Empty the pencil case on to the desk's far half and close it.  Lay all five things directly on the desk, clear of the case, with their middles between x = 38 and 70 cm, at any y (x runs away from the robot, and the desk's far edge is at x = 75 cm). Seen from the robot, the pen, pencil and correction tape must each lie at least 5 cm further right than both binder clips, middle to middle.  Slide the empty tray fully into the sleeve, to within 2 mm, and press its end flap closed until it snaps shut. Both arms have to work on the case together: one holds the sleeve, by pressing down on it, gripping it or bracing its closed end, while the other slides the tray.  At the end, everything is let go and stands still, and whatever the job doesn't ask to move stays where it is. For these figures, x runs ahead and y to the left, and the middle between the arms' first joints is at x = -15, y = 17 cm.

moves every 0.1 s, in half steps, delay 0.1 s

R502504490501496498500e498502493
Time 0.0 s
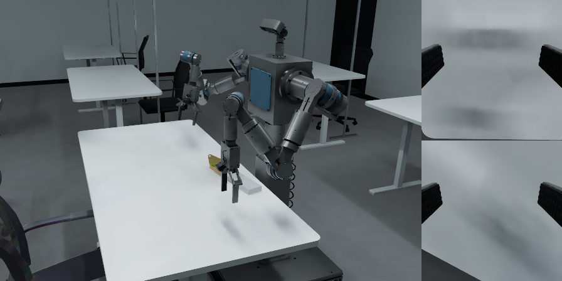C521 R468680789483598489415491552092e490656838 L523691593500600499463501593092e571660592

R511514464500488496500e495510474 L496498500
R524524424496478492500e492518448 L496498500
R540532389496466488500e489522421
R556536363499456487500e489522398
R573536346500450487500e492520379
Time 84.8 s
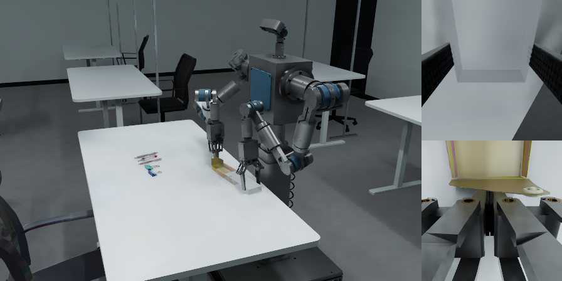C521 R512717733504600494415501447000e501672800 L551718670509599487585499552073e589682653

R510500485
R514500480496500499500
R515500476494500498500
R515500476495500496500
R515500476
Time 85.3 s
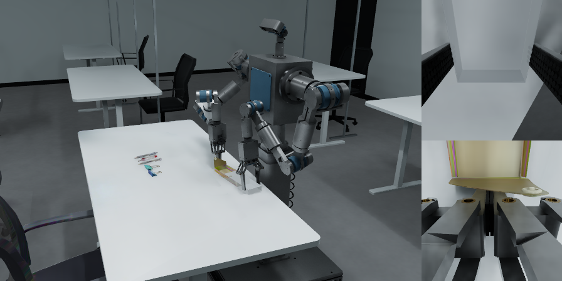C521 R516716727507599491415501447000e502672797 L551718670509599487585499552073e589682653

R510500485
R510500485496500499500
R512500479
R515500476494500498500
R517498477495500496500
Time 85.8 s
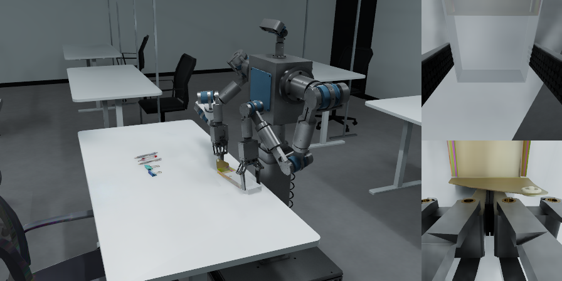C521 R520716722509599488415501447000e504673795 L551718670509599487585499552073e589682653

R515500478
R510500485498500499500
R509500486496500499500
R510500485
R510500485496500499500
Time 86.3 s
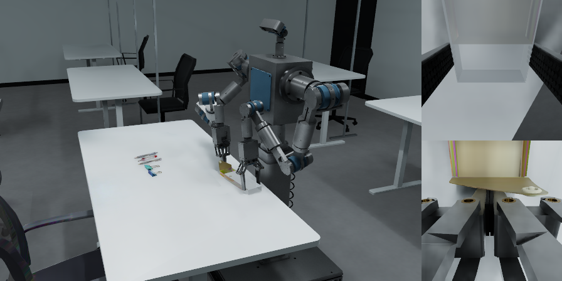C521 R522716717510598486415501447000e505673793 L551718670509599487585499552073e589682653

R510500485
R509500486499500497500
R507498488
R506500489498500499500
R508500490
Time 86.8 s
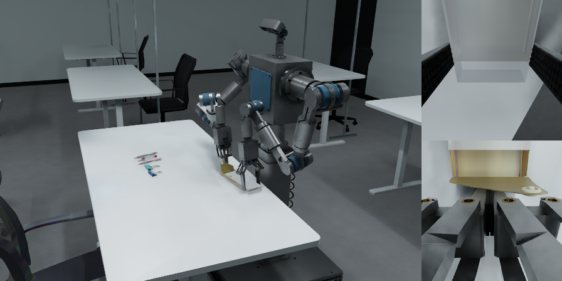C521 R524716714511598484415501447000e507673791 L551718670509599487585499552073e589682653

R505500491498500499500
R505500491
R504500495
R504500495498500499500
R502500494
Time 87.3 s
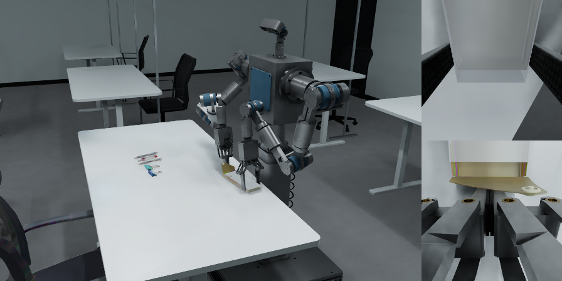C521 R526716712512598482415501447000e507673790 L551718670509599487585499552073e589682653

R504500495
R504500495
R502500494
R503500497498500499500
R503500497
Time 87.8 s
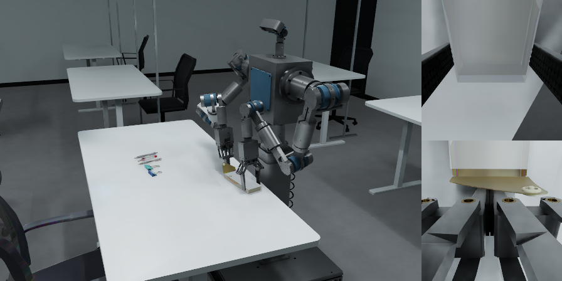C521 R526716711512598482415501447000e508674790 L551718670509599487585499552073e589682653

R504500495
R502500494
R501500496
R503500497498500499500
R504500495
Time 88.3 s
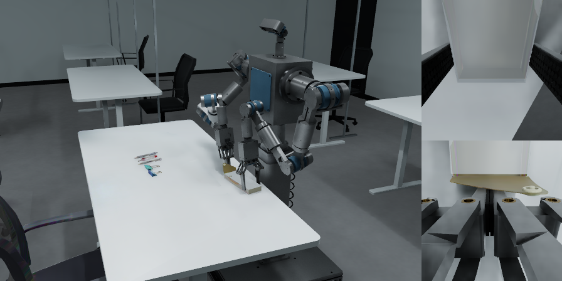C521 R527716710513597481415501447000e508674790 L551718670509599487585499552073e589682653

R501500496
R503500497
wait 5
R493498506
R488496515
R488486508
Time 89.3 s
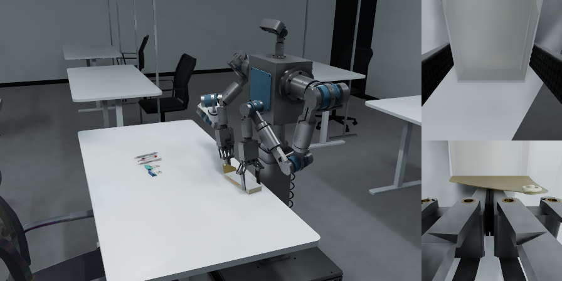C521 R526716710512597480415500447000e508673789 L551718670509599487585499552073e589682653

R489476500
R493484497
R493486497
R493478495
R491474495
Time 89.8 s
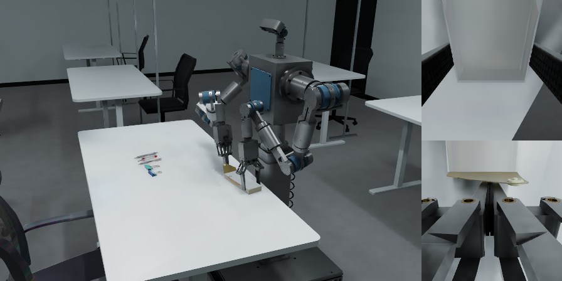C521 R524710709512597480415500447000e506671787 L551718670509599487585499552073e589682653

R489474494
R493482495
R500488487
R506490479
R504494482
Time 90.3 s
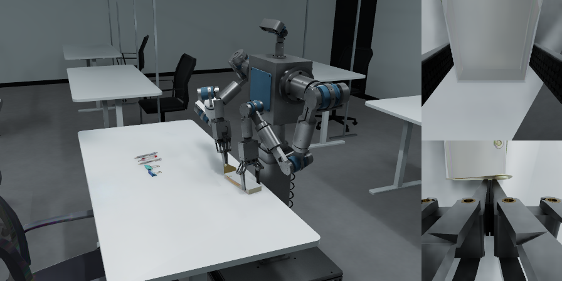C521 R524706706513597480415500447000e505669783 L551718670509599487585499552073e589682653

R506500483
R510504480
R510502480
R510504480
R509504482
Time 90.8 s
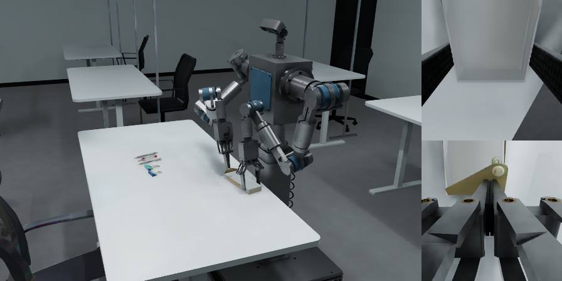C521 R526707701513597480415501447000e506668779 L551718670509599487585499552073e589682653

R508504484
R506502489
R505504491
R506506489
R506506489
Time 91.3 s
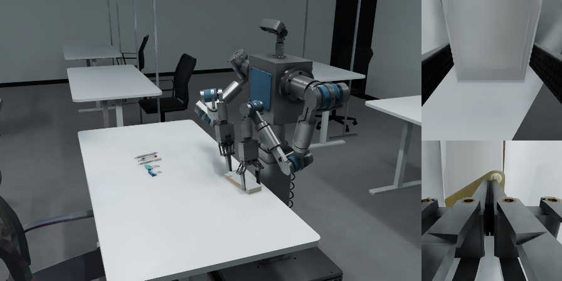C521 R528708698513597480415501447000e506667777 L551718670509599487585499552073e589682653

R506504489e493494497
R504502495e489494500
R502502494
R503504493
R505504493
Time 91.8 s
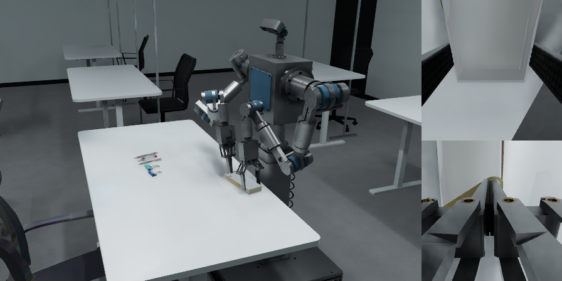C521 R528709696513597480415500447000e506667776 L551718670509599487585499552073e589682653

R504504495
R504504495
R502504494
hold
R500502500
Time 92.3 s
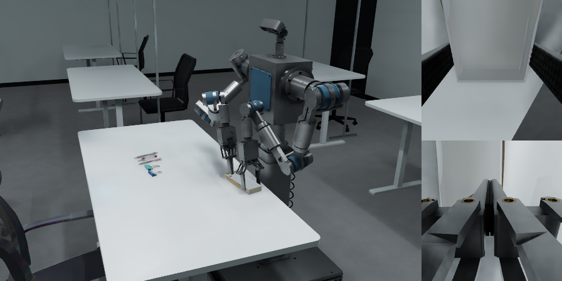C521 R529710695513597480415501447000e507667775 L551718670509599487585499552073e589682653

R502504501
R503504499
R500504500
R500504500
R500504500
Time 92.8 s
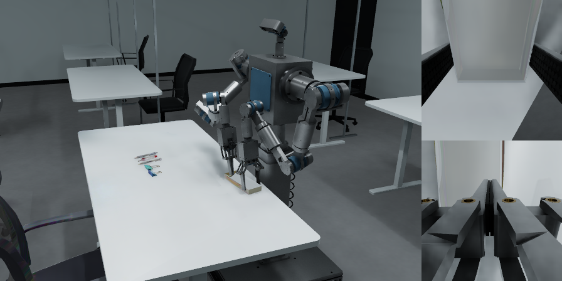C521 R530710694513597480415500447000e507667775 L551718670509599487585499552073e589682653

R500504500e492498505
R500504500e489496507
R500504500
R501502498
hold
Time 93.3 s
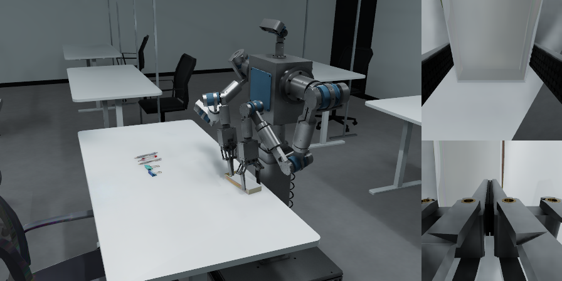C521 R530711694513597480415500447000e506666775 L551718670509599486585499552073e589682653

R503500497
R503502497
R501502496
hold
hold
hold
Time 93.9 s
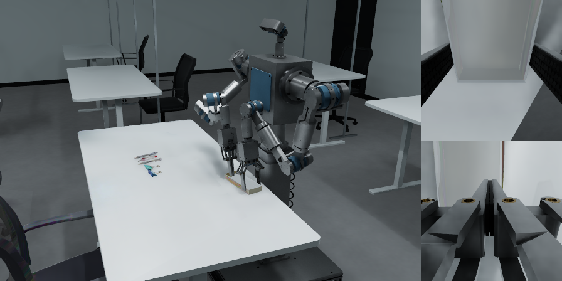C521 R530711694513597481415500447000e506666774 L551718670509599486585499552073e589682653

hold
R500492500 L500500500500500500521
R500484500 L500500500500500500521
R497478503501500498515 L500500500500500500516
R493476508501500498515
R490474509500500500513 L500498500
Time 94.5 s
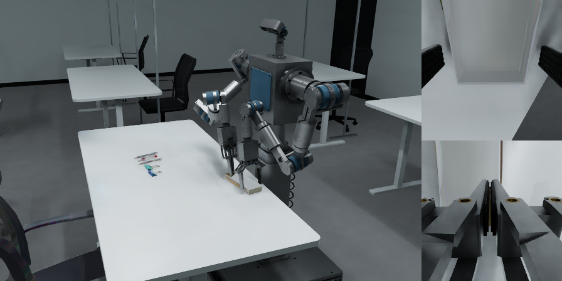C521 R529707694513597480415501447013e505664773 L551718670509599487585499552092e589682654

R493484506
R494484504500500500521 L500494500503498497500
R493478506500500500521 L502490501508498495500
R493474506500500500514 L502488501511498493500
R496482505 L500492500506498496500
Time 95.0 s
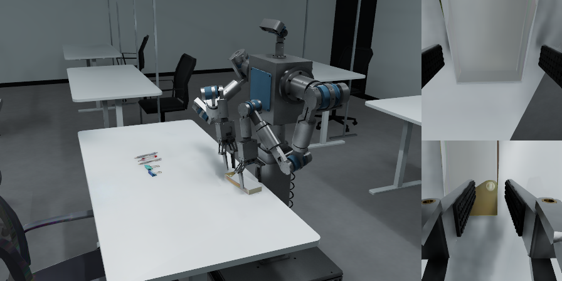C521 R527702695513597480415501447033e503662772 L551717671513599492584493553092e587681655

R496482505500500500522 L496484499509498493500
R493476506500500500521 L494476498515498489500
R494476504500500500514 L493476497515498489500
R497484503 L491480496509498493500e457492456
R497490503 L488484493506500496500
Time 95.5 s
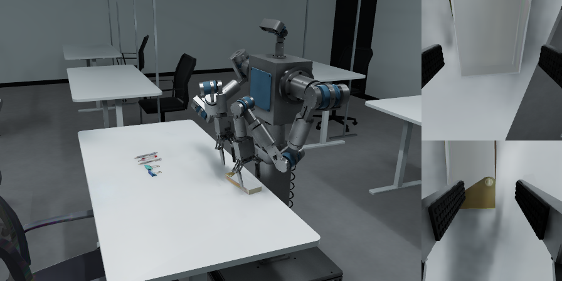C521 R526697696513597480415501447053e502661771 L550712671521598502582481554092e582679654

R497492503e508502495 L487486489
R499494504e511504493 L488488493503500499500
R499494502 L489488494
R499494502 L491490495503500497500e477492470
R499496502 L492490493
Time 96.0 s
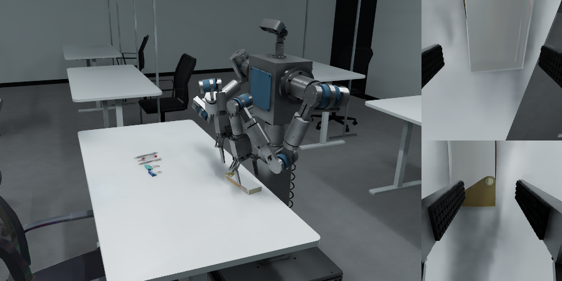C521 R526695697514597480415501447053e503660770 L547709668523597505583478552092e575677646

R499496502 L491492495
R499496502 L493492497501498498500
R499498502 L494494498e482492463
R497498501 L495496496e482492452
L496496494
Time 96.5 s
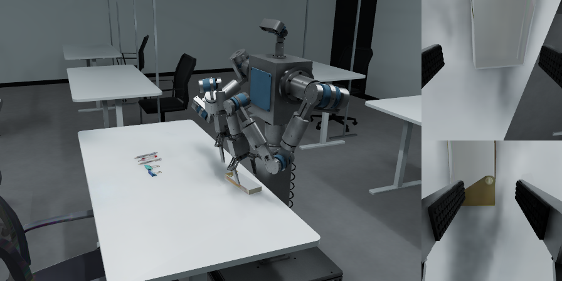C521 R526694697513597480415501447053e503660769 L546708667524597506582477553092e571675640

R499498502 L495494496
L495496496e486492469
R499498502 L496496499503500499500e484490458
L495496496
R499498502 L495498496
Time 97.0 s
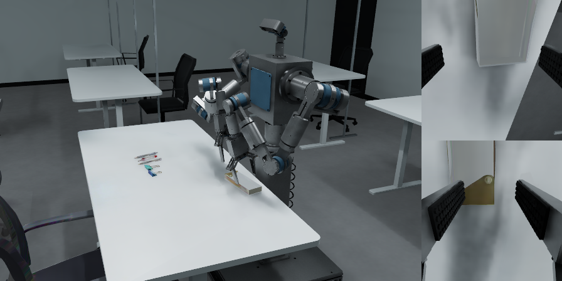C521 R526694697513597480415501447053e503660769 L544706667524597507582476552092e568673632

L497498497e485488467
Re510504495 L496496499e482484457
R499498502e510504495 L495496496
L497498497
L497498497e486484465
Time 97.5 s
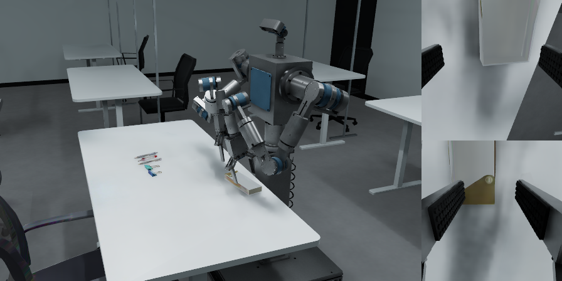C521 R526693697514597480415501447053e503660769 L544706666524597507582476552092e565671627

R497498501 L496496499e479478454
L495496496
R500498500 L495498496
Le491488479
Le490488481
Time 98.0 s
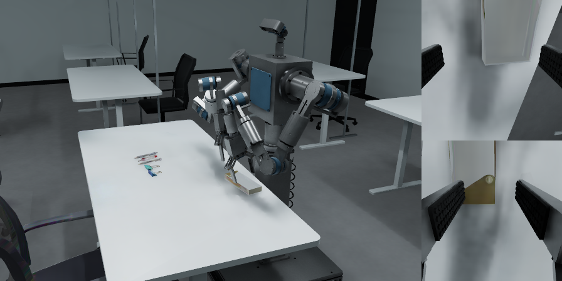C521 R526693697514597480415501447053e503660769 L543705666524597507582476552092e563668621

hold
hold
hold
hold
hold
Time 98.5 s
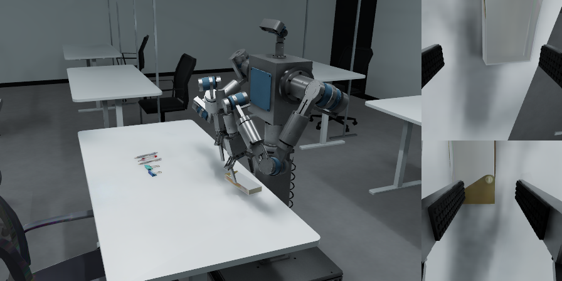C521 R526693697514597480415501447053e504660768 L542705665524597507582476552092e562667619

hold
hold
hold
hold
hold
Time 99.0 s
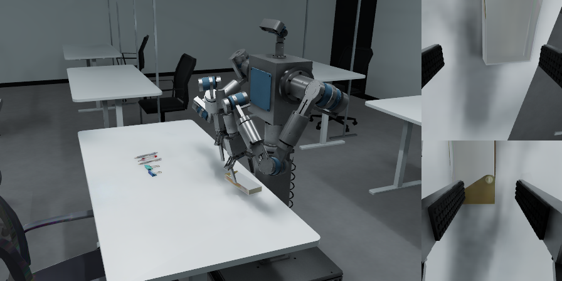C521 R526693697514597480415501447053e504660768 L542705665524597507582476553092e562667619

hold
hold
hold
